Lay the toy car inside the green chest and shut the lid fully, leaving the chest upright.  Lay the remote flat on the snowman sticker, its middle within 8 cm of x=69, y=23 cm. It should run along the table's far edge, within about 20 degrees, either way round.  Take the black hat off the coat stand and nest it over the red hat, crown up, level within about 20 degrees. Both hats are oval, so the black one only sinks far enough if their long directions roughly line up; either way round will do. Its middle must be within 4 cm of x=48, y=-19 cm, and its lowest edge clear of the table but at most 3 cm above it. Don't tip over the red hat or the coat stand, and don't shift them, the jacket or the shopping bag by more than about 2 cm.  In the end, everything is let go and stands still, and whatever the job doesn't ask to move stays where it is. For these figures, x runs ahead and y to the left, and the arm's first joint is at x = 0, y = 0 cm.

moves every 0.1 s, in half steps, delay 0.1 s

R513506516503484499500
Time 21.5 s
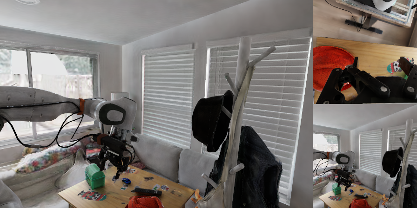C508 R445608437476596486414486549088e368537375

R528514532504468500500
R541518546507456499495
R552522555507448499495
R560518557507446499492
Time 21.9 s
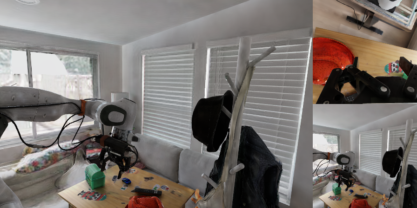C508 R447611441478596485408484535086e370537376

R563516556507446499500
R565514557508446497495
R565514557508444497500
R565512557508444497495
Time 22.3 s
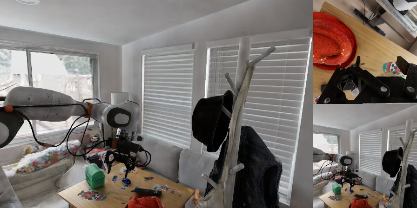C508 R453614449482597484402483509078e375536382

R565512557508444497500
R565512557510444498495
R565514557510444498500
R565514557508444497500
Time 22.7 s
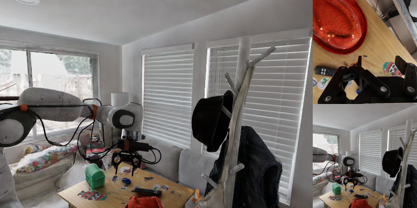C508 R460618457487598485403484481073e381536388

R564514558508444497500
R563514560508444497495
R563514560508444497495
R564516558508444497493
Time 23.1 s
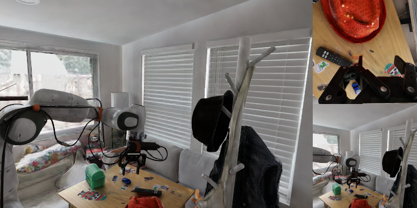C508 R467621465491599487412486454069e385537394

R562518558508444497500
R560522557510446498495
R558526558509446500500
R556530557509446500500
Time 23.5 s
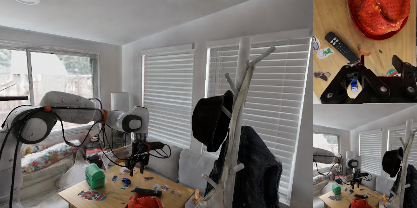C508 R474625472495599489428489432063e390539400

R553532558511444500500
R551536559513444501500
R548538556513446501500
R545538552513450501500
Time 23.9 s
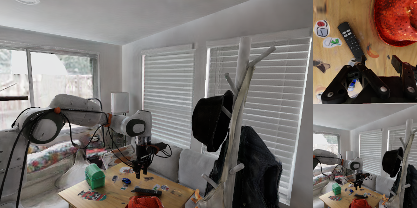C508 R480631479498600492450492414061e394541405

R542534544511456500500
R538528538511462500500
R529516528509474500500
R526510526508478501500
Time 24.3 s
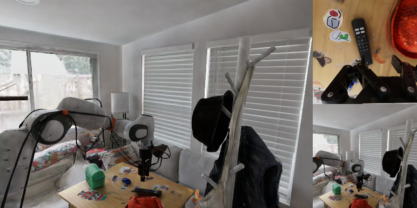C508 R484637484500600495469495405061e397543409

R522508525508480501500
R522508525508480501500
R522510525506482501500
R522510525506484501500
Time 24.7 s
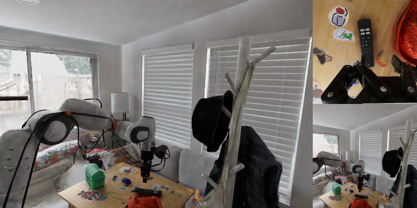C508 R486639486500600496479496402061e399544411

R522510525506484501500
R520510524508484501500
R517506521508488501500
R514500517506494501500
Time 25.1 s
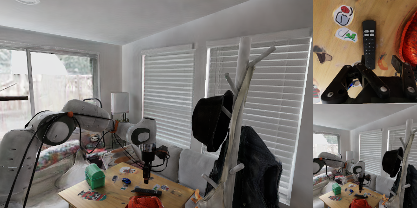C508 R487641487500600497486497401061e400545412

R511496516506496501500
R511494516506498501500
R509494515506498501500
R510496513
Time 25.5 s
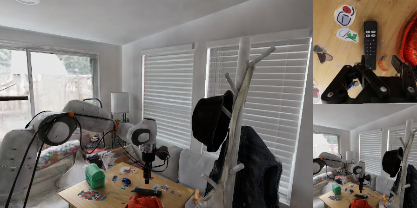C508 R488642488500600498487498401061e400545412

R509496510
R508498508
R504500506
hold
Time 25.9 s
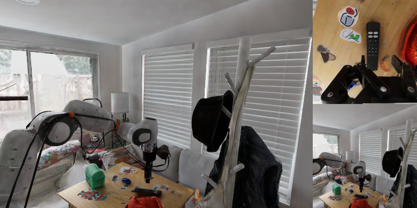C508 R489641489500600500488500401061e401546412

hold
hold
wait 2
R499530497
R499556497
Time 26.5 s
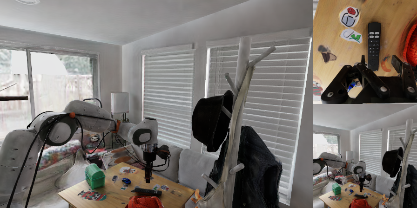C508 R489641489500600500488500401061e401546413

R499574497498498499500
R495566496
R493558495
R492546494
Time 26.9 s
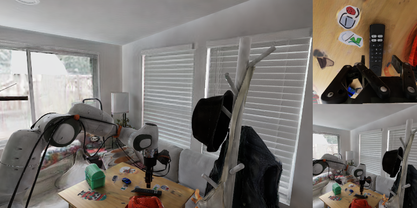C508 R490650490500600499488499401061e403548415

R491540492
R491534492
R491530492
R491526492
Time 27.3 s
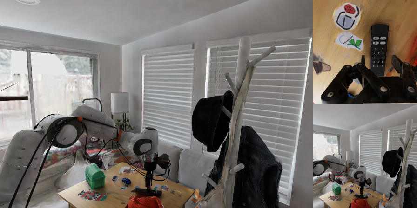C508 R490656490500600499488499401061e405549417

R491524492
R491524492
R490524493
R490520493
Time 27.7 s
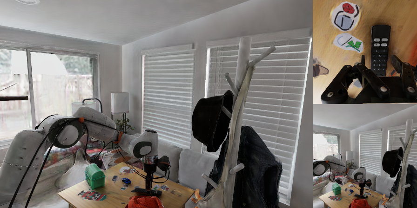C508 R490659490500600499488499401061e405550418

R490514493
R490508493
R489506491
R489504491
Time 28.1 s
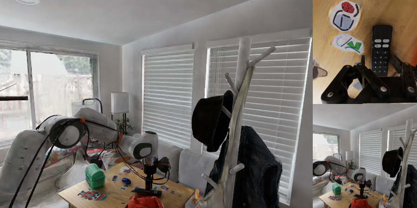C508 R490661490500600499488499401061e406550418

R491502492
R490498493
R492494494
R493492495
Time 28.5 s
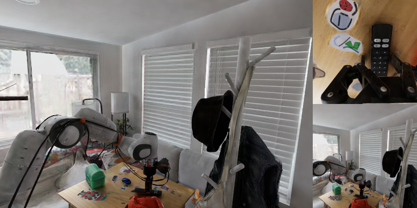C508 R490662490500600499489499401061e406550418

R495494496
R499496497
hold
hold
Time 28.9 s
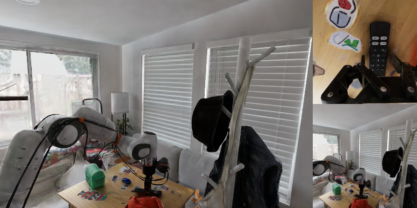C508 R489661489500600499489500401061e405549417

hold
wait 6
R501504503500500500460
R501506503500500500460
R501506503500500500460
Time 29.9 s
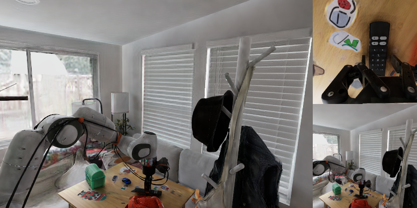C508 R489661489500600500489500401055e405549417

R502506501500500500460
R502506501500500500460
R502504501500500500463
R496460509500502500463
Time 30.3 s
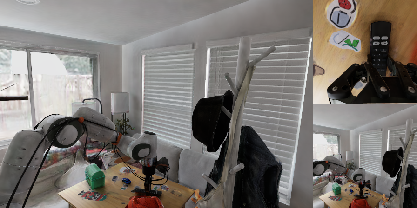C508 R489661489500600500489500401037e405549417

R493414516500504500463
R477412542499510502490
R462418562499516502490
R449442576497520501490
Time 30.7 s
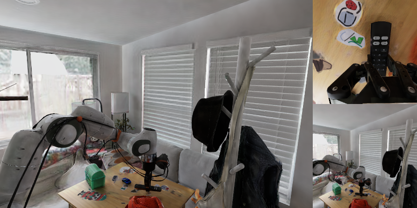C508 R488654493500600501487501401037e404549416

R455466563497518501490
R457476564495518502490
R462480566495520502490
R462480577496522500490
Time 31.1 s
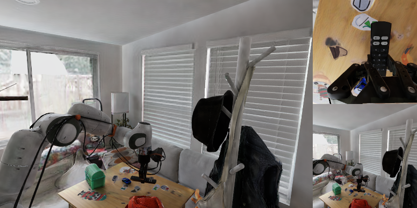C508 R480650503500600502480502402037e402548418

R471482566496520500490
R468484569494520499490
R466484573494522499490
R462482582494522499490
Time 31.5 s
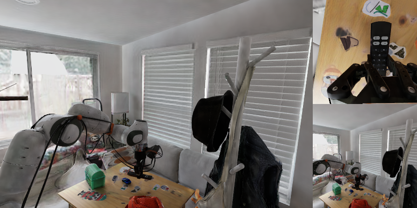C508 R474649513500600502472502404037e401550422

R470482568494518499490
R471484570494520499490
R470484574494522499490
R467484581494524499490
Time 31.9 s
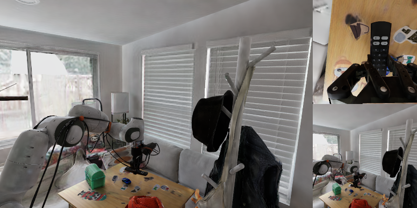C508 R468648523499600502465502407037e401553427

R471484570495520498490
R470488574495520498490
R467492575495522498490
R463494584493524497490
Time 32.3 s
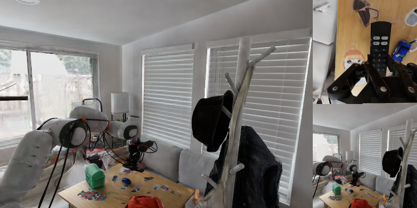C508 R462647534499600502456502410037e401557432

R471494570493520497490
R476518564493518497490
R482540556495518498490
R483558554495518498490
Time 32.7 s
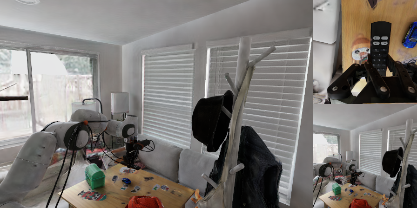C508 R456649544498600502449501414037e401562438

R489568541495514496490
R497570531498510495490
R501544522498508495490
R504518515498506495490
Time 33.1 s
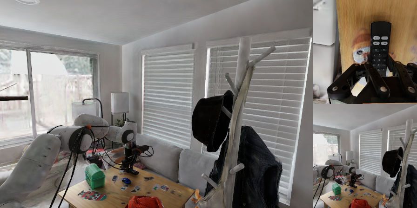C508 R454660548498600501445499416037e402567443

R504504511498506495490
R504504511498506495490
R504506511498504495521
R504506511498504495521
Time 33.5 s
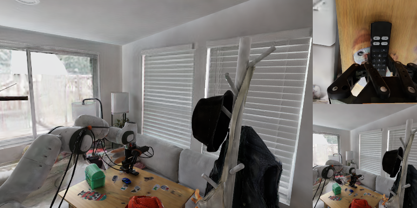C508 R454661548498600501444499417037e402568443

R503506508497504497521
R504504506497502497515
R505454502497500497518
R505402498497500497512
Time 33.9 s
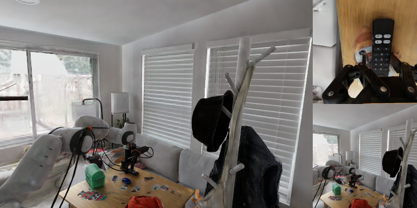C508 R454662550499600501443500418059e402569444

R503406493496500498510
R500426489
R498458484
R497480481
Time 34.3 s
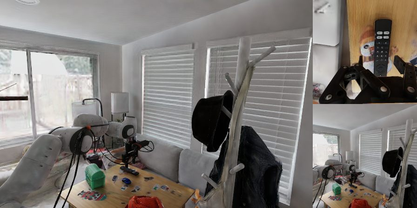C508 R455652552500600501443501418070e401569444

R495488481
R495488482
R496488485
R497488488
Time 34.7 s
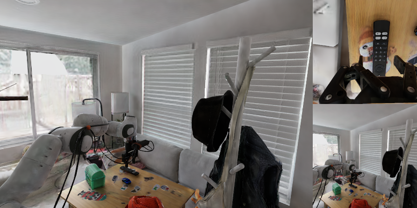C508 R455651551500600500443500418070e401569444

R497488492
R496494494
R498498495
R497504497
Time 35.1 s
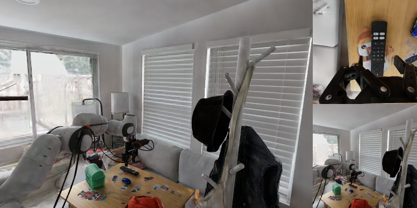C508 R455649550500600499443499418070e401568444

R497506497
R499504497
hold
hold
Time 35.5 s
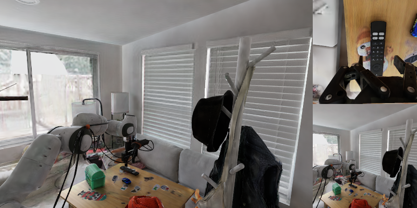C508 R454650550500600499443499418070e401568444

hold
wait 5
R491496474511502509500
R479492447519506517500
R472488433521508522500
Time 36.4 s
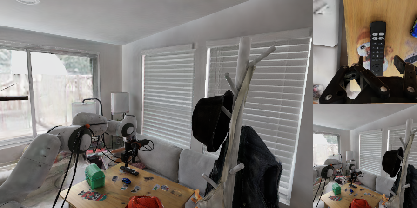C508 R454650549499600501442500418070e401566442

R463480414525508528500
R454476406528508532500
R452480416527508529500
R449480412528508530500
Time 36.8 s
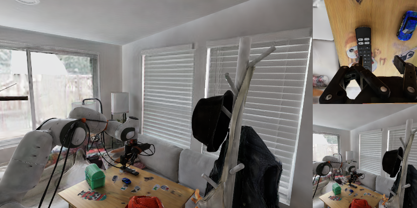C508 R452648539488599512438502421070e400555431

R446480413530508531500
R450482424528508525500
R454480421528508525500
R452476420530510526500
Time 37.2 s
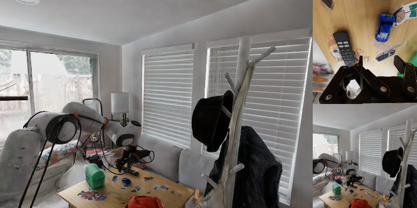C508 R447647526475594525434502425070e396546418

R456476431529508524500
R457474429529508524509
R457472429531510524509
R462472438527508523508
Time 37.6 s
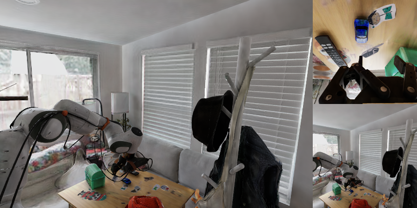C508 R441645514465586538430503429075e391541407

R457470433530508526505
R451464433533508530505
R456464446529508524500
R451464452531508524500
